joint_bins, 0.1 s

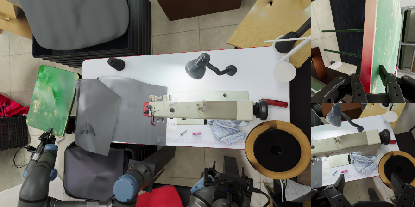R joints 59 -144 115 -85 -75 -27, 265 -187 415, 46 1 -89, -3 -100 -3, 88. L joints 176 -37 92 -154 -149 -11, 147 931 -14, 86 1 -50, 50 2 86, 38. Camera 464 -140 1218, -3 29 -96, 13 -95 -29

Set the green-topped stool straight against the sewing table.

128 128 128 128 128 128 255 128 127 132 121 128 124 0
